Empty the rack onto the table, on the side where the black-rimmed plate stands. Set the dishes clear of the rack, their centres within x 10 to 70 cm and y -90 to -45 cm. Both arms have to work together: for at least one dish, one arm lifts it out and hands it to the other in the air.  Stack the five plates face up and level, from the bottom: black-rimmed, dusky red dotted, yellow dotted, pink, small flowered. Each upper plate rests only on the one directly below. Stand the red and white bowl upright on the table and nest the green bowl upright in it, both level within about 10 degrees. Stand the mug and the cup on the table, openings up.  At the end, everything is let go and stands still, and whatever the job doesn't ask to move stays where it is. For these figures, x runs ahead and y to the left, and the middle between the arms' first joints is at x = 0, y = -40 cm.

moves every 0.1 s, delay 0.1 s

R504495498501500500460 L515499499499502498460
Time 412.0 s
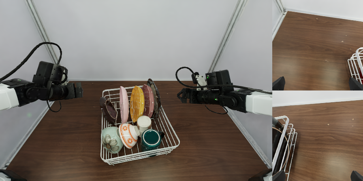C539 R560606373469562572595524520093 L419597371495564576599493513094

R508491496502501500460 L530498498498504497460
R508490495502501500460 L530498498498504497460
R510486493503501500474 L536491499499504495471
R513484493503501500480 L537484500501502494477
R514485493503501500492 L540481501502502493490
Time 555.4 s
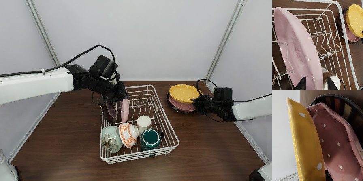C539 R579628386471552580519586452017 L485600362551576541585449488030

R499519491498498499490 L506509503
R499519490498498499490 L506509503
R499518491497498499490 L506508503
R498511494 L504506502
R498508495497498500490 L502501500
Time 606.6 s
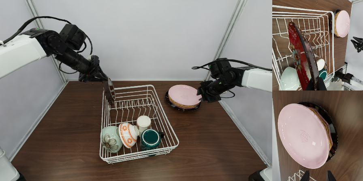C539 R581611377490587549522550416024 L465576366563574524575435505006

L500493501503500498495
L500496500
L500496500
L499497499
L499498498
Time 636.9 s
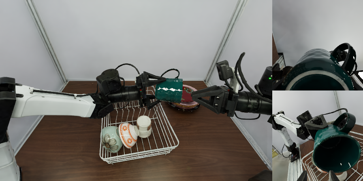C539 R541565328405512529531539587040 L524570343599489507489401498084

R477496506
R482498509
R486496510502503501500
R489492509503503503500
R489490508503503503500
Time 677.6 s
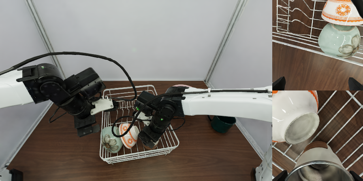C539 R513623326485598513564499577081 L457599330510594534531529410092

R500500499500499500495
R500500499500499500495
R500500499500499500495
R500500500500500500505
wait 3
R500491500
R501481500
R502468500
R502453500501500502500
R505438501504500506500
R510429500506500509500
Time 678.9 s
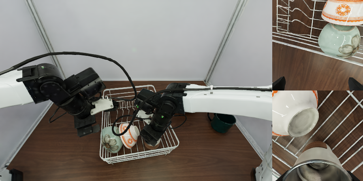C539 R514619326487598512563499578076 L457599330510594534531529410092

R519419498508500511500
R515431500508501511500
R517428502509501512500
R512449502507501509500
R508463503505501506500
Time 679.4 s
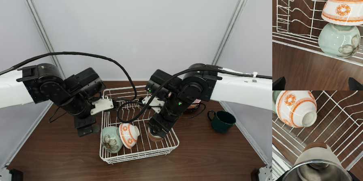C539 R518600324479596517562500578076 L457599330510594534531529410092

R503473504504501505500
R501477505504501505500
R499477506504501505500
R498477506505501506500
R498479506504501505500
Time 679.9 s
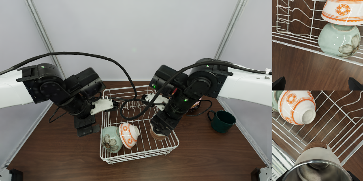C539 R520597324478596517562500578076 L457599330509594534531529410092

R500486504503501504500
R501492503502501502500
R501498502
hold
hold
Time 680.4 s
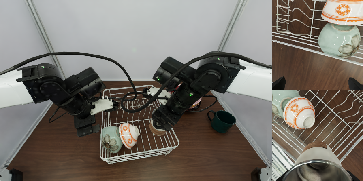C539 R520592325474594520563501578076 L457599330509594534531529410092

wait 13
R512498501500500501500 L505500501499501500500
R525494502501500502500 L509501501498502499500
R539493503 L513501502496503499500
R549493500501500503500 L517502503495504498500
R543495497 L517503504495504499500
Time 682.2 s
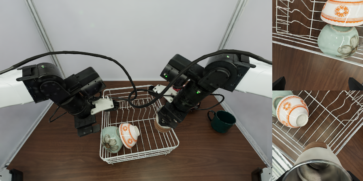C539 R527590328474594524565499576076 L458598330511594533531528409092

R541502494500497501500 L516505503494504499500
R540508494498496499500 L517504502494504499500
R543513493497497498500 L518504502494504498500
R545515493497497498500 L519505502493505498500
R546517491497496497500 L520506502493505498500
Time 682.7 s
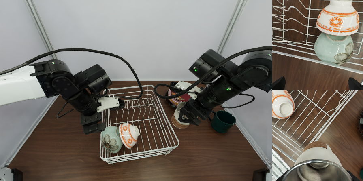C539 R544589329473592528567497574076 L463599331513595527528522407092

R545519489497496497500 L521505503493505498500
R544522489496496496500 L522506502492506498500
R542524488495495496500 L523506502492506498500
R541525488494495496500 L523506502491506498500
R540527486493495496500 L523507501491506498500
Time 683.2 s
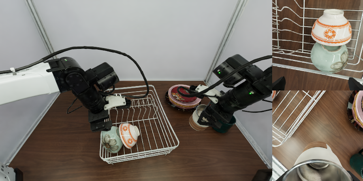C539 R562593330478593529569494572076 L469600332517597519524515404092

R539528484493495496500 L523507501490506497500
R538529482493494497500 L523507500490506497500
R537530480492494497500 L523507500490507497500
R536530480492494498500 L524507500490507497500
R533531479491494498500 L524508499490507497500
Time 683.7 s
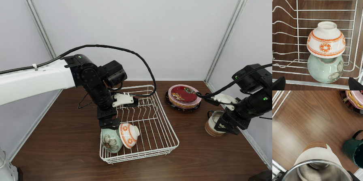C539 R580601328485595526570492571076 L477601333521597510519506402092

R532532478490494500500 L523508499490507497500
R531532477490494500500 L523508499490507497500
R530532477490494501500 L523508499490506497500
R521537478491493503500 L523509499489506497500
R512540481492493504500 L522510498489506497500
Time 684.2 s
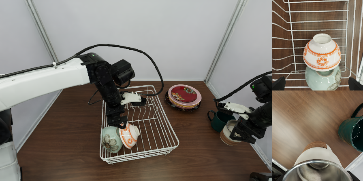C539 R597610324491598520572493569076 L485603335525597501513497401092

R504539484494492505500 L520510497490506498500
R500531490497493505500 L516509496491505498500
R496526495499495505500 L512511495493504498500
R493524496499496506500 L510513494494503499500
R491523495499497506500 L509514495495503499500
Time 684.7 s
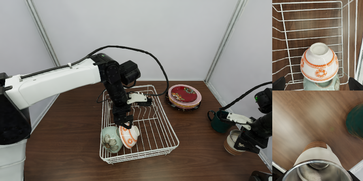C539 R602620320491599514569496572076 L490605335527596493509490401092

R491521495498498506500 L509516496495503499500
R491519494498498506500 L509518496496503500500
R491518494498499506500 L509518496496502500500
R490518493497499506500 L509519496496502500500
R490519492497499506500 L509520496496502500500
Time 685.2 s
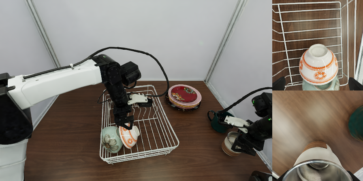C539 R602625321491598516568495573076 L491606335527596491508489401092

R490516492497499506500 L509519496496502499500
R490514492496499506500 L509517496496502499500
R490511492496499506500 L508514496497502499500
R490510492496499506500 L508512496497502499500
R490510491496499506500 L508512496497502500500
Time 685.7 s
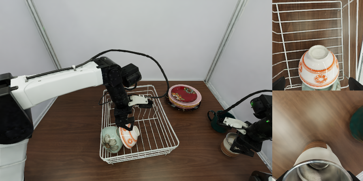C539 R602627321491598517568494573076 L491608335527596491508488401092

R490510490496499506500 L507512496497502500500
R491509491496499506500 L506511496497501500500
R493505494497499504500 L504508497
R496502497498499503500 L503503497
R498500497 L502500498
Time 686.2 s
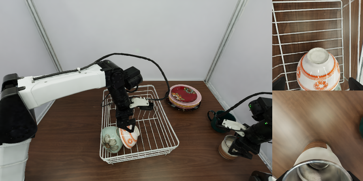C539 R600629319486598514568499574076 L492611335527596488508486401092

R499500498 L501499498
R500500498
hold
hold
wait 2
R501500499500501499517 L501504500500499501480
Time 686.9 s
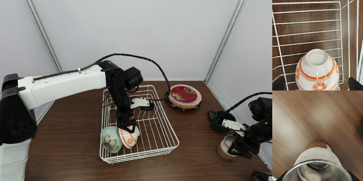C539 R600630319485598514567500574076 L493611334528595488507486401092

R501500499500500499517 L504508500500498502480
R502491498500500499514 L506514499500498502486
R504483497 L507520499
R505474496 L507524500
R506467500 L506523502
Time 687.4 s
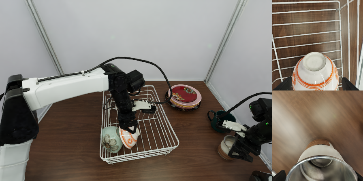C539 R600629317484598511568502574092 L494614333527595487506485401073

R506467502503500499500 L506519504
R504471501 L506516504
R503476499 L506514504
R502478500 L505512503
R502479501 L504512503
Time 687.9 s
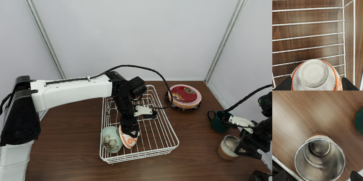C539 R601621317485598511568502573092 L496620332527595487507484401073

R503480502 L503511503
R502481503503499499500 L502511503
R503481503503499499500 L502511503
R502483504503499499500 L501510503
R502485504503499499500 L501507504
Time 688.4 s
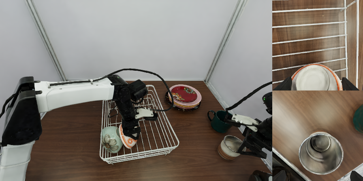C539 R602617316485598511568503573092 L497623332527595487507485401073

R501488505503499499500 L500505504
R501489505503499499500 L499504504
R502490506503500499500 L499503504
R502489506504500499500 L499503504
R502491506503500499500 L499503503
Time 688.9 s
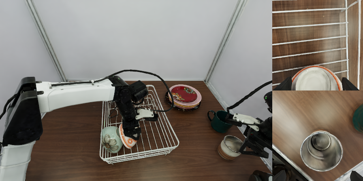C539 R602615316485598511568502573092 L498624332527595487507485401073

R501495503 L498503503
R500498501 L499501502
hold
hold
hold
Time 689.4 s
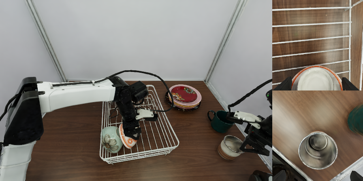C539 R602614317485598513568501574092 L497625332526596488509486401073

hold
hold
R492498504503497501460 L500500500499500500460
R484495507506494502460 L500500500499500500460
R474492510510490503463 L499500498499500500460
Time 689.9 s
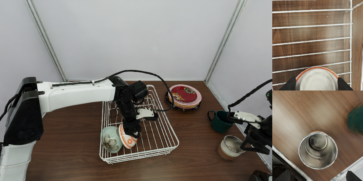C539 R602613317485598513567500574067 L499625333528595489509487401054

R467490512513488504488 L494502499499500502460
R462491513514487506493 L494502498499500503460
R459492514514487506500 L493503498498500503460
R457497516514487506500 L494491498499499501490
R457501516515487505500 L494479499
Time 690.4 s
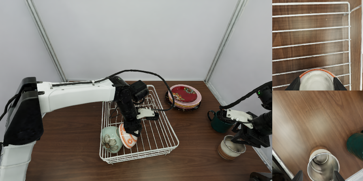C539 R589609319478595524550490586043 L499624333529595489508487401048

R460508519515490504500 L495465499499498497490
R464513522516492502500 L496450500499497494490
R475513522513497500500 L497451500500497493490
R480512527515500499500 L498441499500497489490
R482511531517502498500 L499431499500496486490
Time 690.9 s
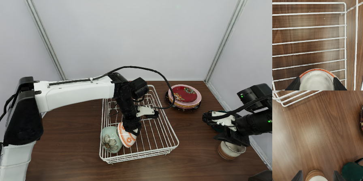C539 R574610323469589534534477591043 L498620332527596488509485402048

R483512530516502498500 L499426499500496484490
R481510532518503499500 L500419501501495482490
R480508535520504500500 L499419500500495481490
R483508531518504500500 L499430499499496483490
R481505532521504501500 L501437501497493480490
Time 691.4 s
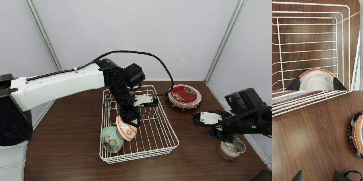C539 R566612330468582547529461587043 L498605333537592491513485402048

R480501534523505502500 L503442504495491478490
R477497535526505504500 L507445508494488475490
R476493535527505506500 L512447512494486472490
R478486534528505509500 L515451513493485470490
R478480531528505510500 L518451515494485469490
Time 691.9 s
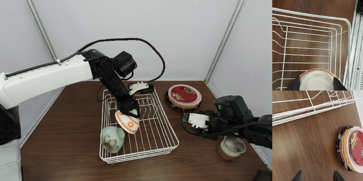C539 R557613338465569563528443577043 L499595336552585491523476406048

R478473526528504512500 L520449517494486468490
R477469522528502512500 L520445518496486467490
R479466517528501513500 L520442518496486467490
R480464514527500514500 L518441518496486467490
R482461508526498514500 L517438518497487466490
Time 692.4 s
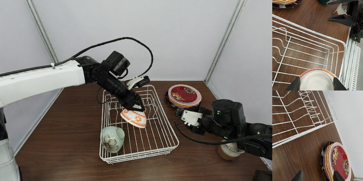C539 R548606345457545578534428561043 L503593341570571496536460416048

R482458505526497514500 L515437518497487465490
R484455500525496514500 L513435517497488465490
R485455496525496515500 L512432516497488465490
R487455491524495515500 L510429515498489465490
R488455488524494515500 L508428514498489465490
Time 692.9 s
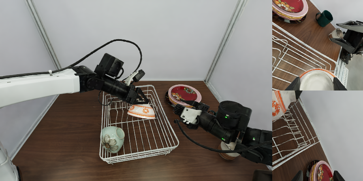C539 R540592345446518582541420544043 L507589346585553505541442430048

R490454484523494514500 L506427513499489464490
R491453481523493514500 L504427513499489464490
R493457478522492513500 L503427512500489466490
R496462478520493513500 L501427512502490468490
R499468480517494511500 L499428511504490471490
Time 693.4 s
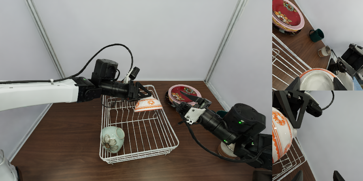C539 R535578341438491578548417529043 L510584350593533514535424445048

R500476484513496509500 L497433508507493475490
R499482490509497507500 L496436507507494478490
R497486495507498506500 L495438506508494479490
R495489498506498505500 L495441505508494481490
R494488499505498505500 L495445504508495482490
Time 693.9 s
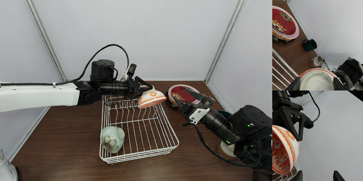C539 R534571338435479573552418523043 L511579353596520521528417453048

R495484499506498506500 L494446504508495483490
R497478499507499507500 L494446503509495483490
R497475500507499508500 L495448502509495484490
R497475500507500508500 L495449501509496485490
R500477500506500507500 L495450500509497486490
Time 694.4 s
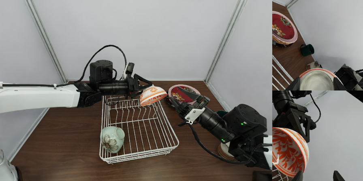C539 R531571339433478571551417523043 L511577356595515526526414456048

R501481499505500507500 L495452498510498487490
R503483498505500506500 L495453498510499488490
R503484497505500506500 L495455497510499488490
R503485498504500506500 L495455497510499489490
R503485498504501506500 L495457497510499489490
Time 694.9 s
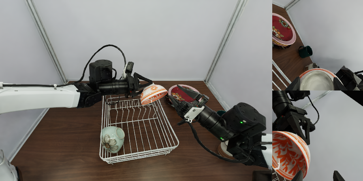C539 R530569339433476570552417522043 L511575356595512527523413457048

R503487498504501505500 L495462497509500491490
R502490499503501504500 L497472498507500493490
R503493500502501503500 L499487500504500496490
R502496501 L501499502
L502504502
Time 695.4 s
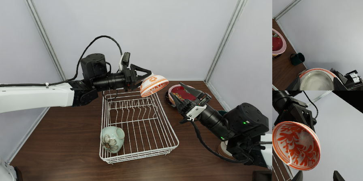C539 R530566338434470569556419519043 L510563355596500528515416449048

L502506502
R500502501 L502507502
R500502501 L502507502
R500502501 L502507502
R500502501 L502507502
R500502500 L502506502
R500502500 L501506502
R500502500 L501506501
R500502501 L501503501
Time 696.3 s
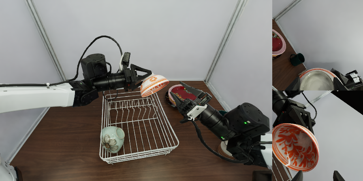C539 R530565338434470569556419518043 L510563355596500528515416449048

R500502501
R500502501
hold
hold
hold
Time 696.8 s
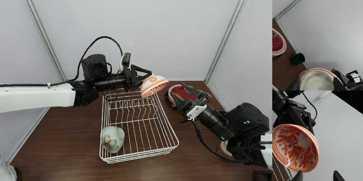C539 R530565338434470569556419519043 L510564355596500528515415449048

R496499502498502499509
R493496504496503499509
R487493511495504499506
R483493515496503499500
R485499516496503498500
R487502514497501498500
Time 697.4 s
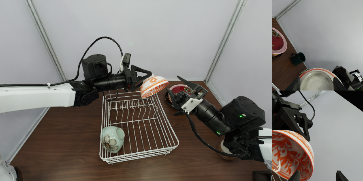C539 R527562342437472572556420519051 L510564355596501528516415449048

R490500511
R490497510
R491497508
R492497507
R494498507
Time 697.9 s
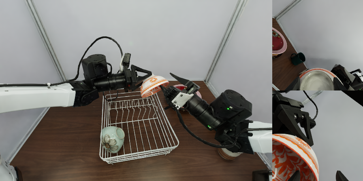C539 R523562346437475573555419520051 L510564355596501528516415449048

R494497508
R494497508
R496498506
R498498503
hold
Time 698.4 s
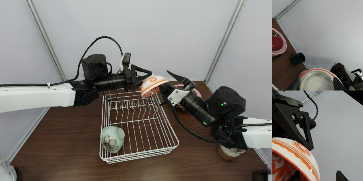C539 R521561348437475574555419519051 L510564355596501528516415449048

hold
hold
R499499501500499501460
R499499500500498501460
R498499500500498501461
R499499499500498501487
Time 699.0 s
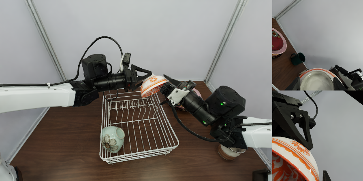C539 R521561348437475574555419520009 L510564355596501528516415449048

R499499499500499501495
R499500499500500501495
R499500499500500501495
hold
hold
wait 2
